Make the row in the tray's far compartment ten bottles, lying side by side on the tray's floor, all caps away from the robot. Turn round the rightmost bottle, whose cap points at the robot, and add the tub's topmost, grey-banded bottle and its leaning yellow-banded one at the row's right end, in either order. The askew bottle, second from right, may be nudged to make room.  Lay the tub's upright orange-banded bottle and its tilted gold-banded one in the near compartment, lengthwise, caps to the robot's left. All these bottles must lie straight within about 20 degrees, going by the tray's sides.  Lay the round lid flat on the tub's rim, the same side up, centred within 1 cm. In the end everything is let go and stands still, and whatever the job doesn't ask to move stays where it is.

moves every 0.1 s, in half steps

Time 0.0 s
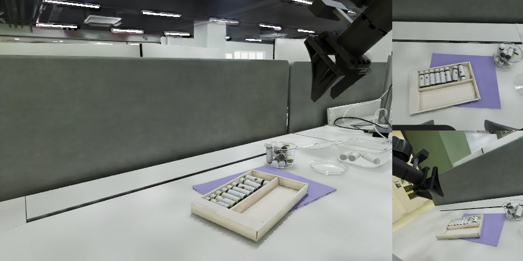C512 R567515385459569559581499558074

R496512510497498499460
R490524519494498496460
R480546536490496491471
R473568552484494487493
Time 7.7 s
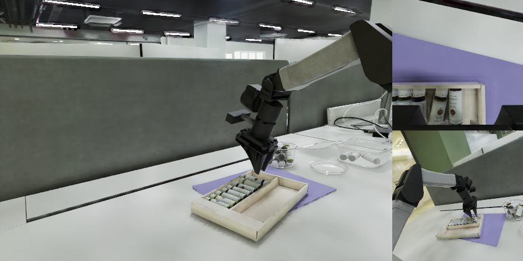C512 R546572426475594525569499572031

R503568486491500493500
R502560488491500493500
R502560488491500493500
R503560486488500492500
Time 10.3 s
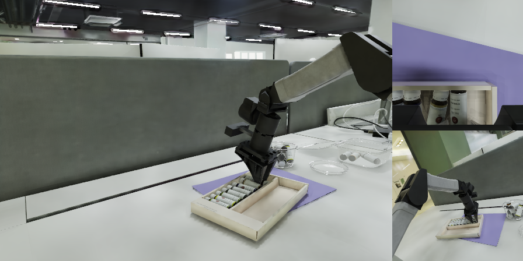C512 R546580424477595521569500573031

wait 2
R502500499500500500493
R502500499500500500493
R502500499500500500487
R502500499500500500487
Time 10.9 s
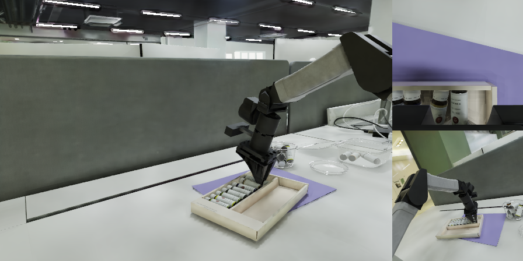C512 R546580424477595521569500572021

R502500499500500500488
R502500499500500500489
R502500499500500500493
R502500499500500500493
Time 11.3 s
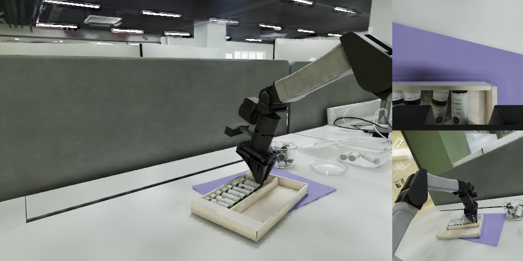C512 R546580424477595521569501572019

R497478503503500503493
R495456509508500503490
R491420515515496509490
R487384520520494513490
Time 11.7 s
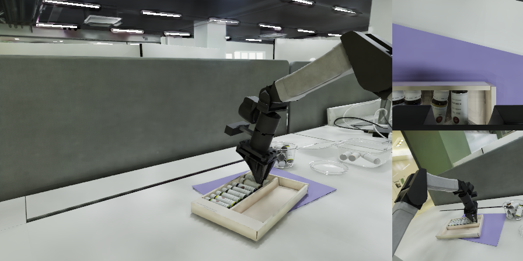C512 R546578424477595522569500572019

R494388513520478511490
R503412503514462507490
R513452488507448501490
R517488474497440499490
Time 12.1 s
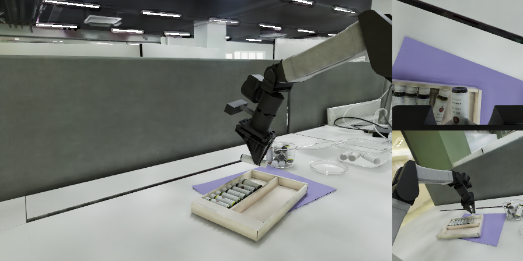C512 R544566427469591528557494582019

R527504465491438495490
R531500466491438495490
R530492466492436497490
R527490465493436499490
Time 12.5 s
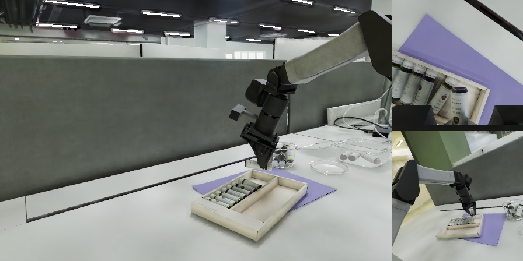C512 R548568425467593517533495594019

R525488462493434499490
R525486462493434499490
R527484461493436499490
R530484462493436499490
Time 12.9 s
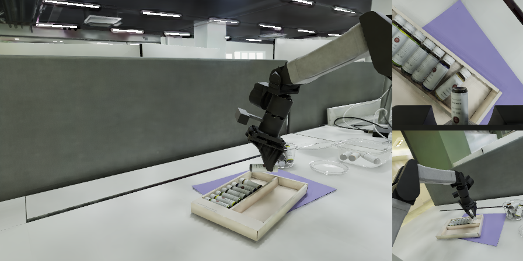C512 R551569421466594505504496600019

R529482465493436499490
R529480465493436499490
R527480465494436500490
R522478469494438500490
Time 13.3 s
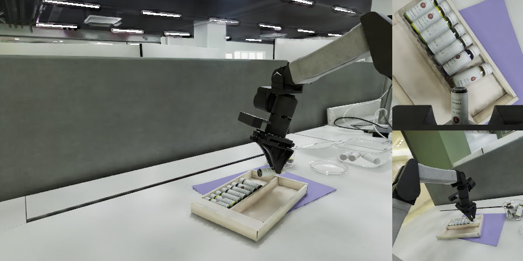C512 R556569418470595493475499597019

R521478472494438502490
R520478475494438502490
R522484474494438502490
R523486471492440501490
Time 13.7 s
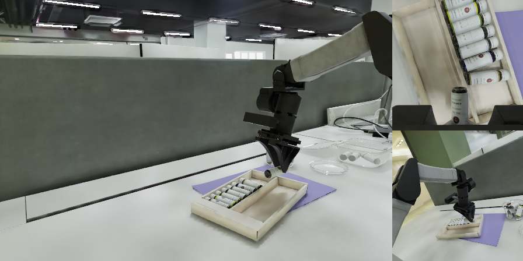C512 R558568415474595485449500586019

R520510475492448501490
R516526481492456501490
R511530485494470500490
R513542484491480499490
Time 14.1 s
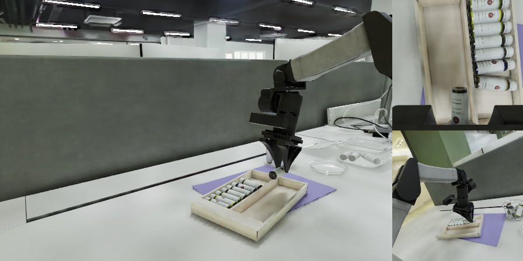C512 R559568414476595481434499575019

R514554481490486497490
R513558484490490497490
R511556489491492499490
R509550494493494499490
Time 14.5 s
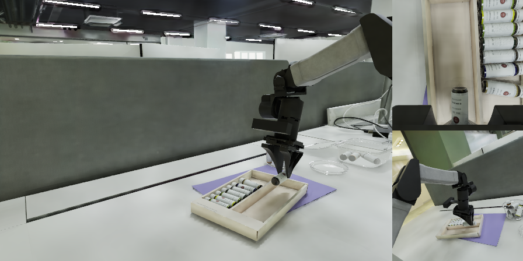C512 R560571413477595478430500572019

R509550494493494499490
R510552494493494499490
R511554491492494497490
R511556491492496497490
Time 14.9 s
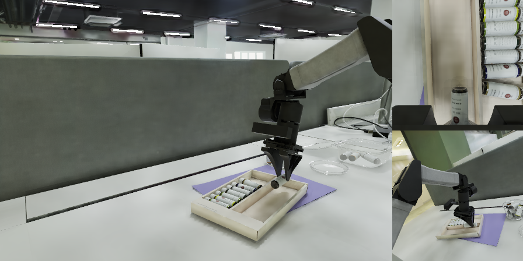C512 R559574413477595479429499571019

R511550491492496497490
R511544491492496497490
R511538491492496497490
R511534491492498497490
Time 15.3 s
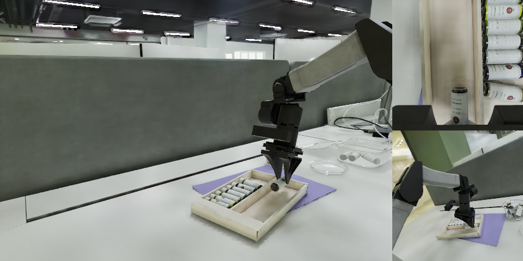C512 R559575414477595478429499570019

R513534490492498497490
R513534490492498497490
R511532491492498497490
R510520492495500498490
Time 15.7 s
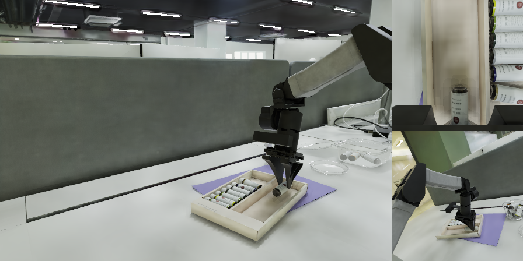C512 R561579412479595475428502569019

R505506496
hold
R498494501
R498494501
R498494501
R498494501
R498494501
R498494501
R498494501
R498494501
R498494501
R498494501
R498494501
R498494501
R498494501
R499494503
R498496501
R498494501
